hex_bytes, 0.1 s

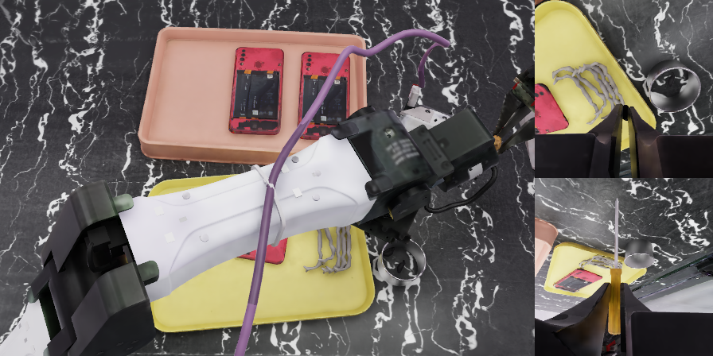R 295 555 324, -16 98 -11, 55 -1 -84, 10. L 136 620 241, 18 92 35, 89 0 -46, 7. Camera 710, 0 90 44, 100 0 0

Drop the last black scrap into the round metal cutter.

800800800800800800FFF8138598197EA820837FFF
